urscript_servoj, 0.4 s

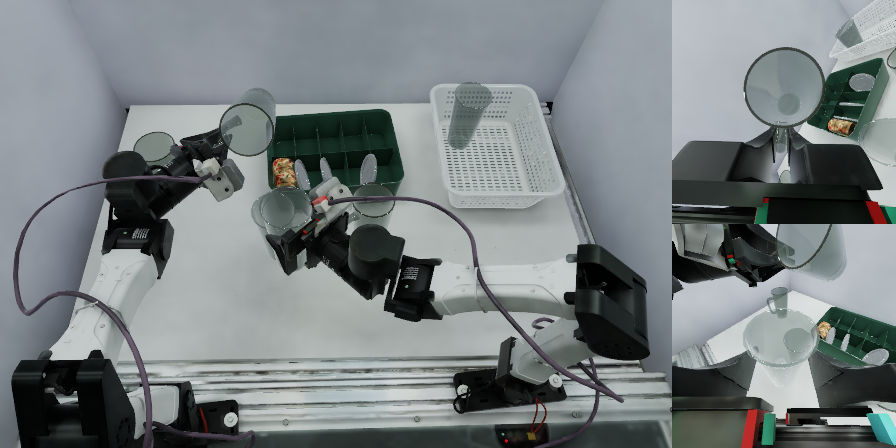R joints 66 82 50 31 26 4, 251 76 261, 77 64 -2, 64 -77 -6, 79. L joints -6 71 50 26 43 51, 390 169 336, 65 -75 7, -40 -42 -81, 13. Camera -181 50 928, 53 -7 -84, -12 -99 1
servoj([1.1514, 1.4275, 0.8684, 0.5452, 0.4573, 0.0627]) # right
rq_move(24) # right
servoj([-0.1063, 1.2320, 0.8739, 0.4536, 0.7511, 0.8919]) # left
rq_move(217) # left

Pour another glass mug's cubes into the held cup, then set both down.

servoj([1.2811, 1.6347, 0.8056, 0.8518, 0.6282, 0.0191]) # right
rq_move(34) # right
servoj([0.0171, 1.1327, 0.7753, 0.2416, 0.7433, 0.7652]) # left
rq_move(255) # left
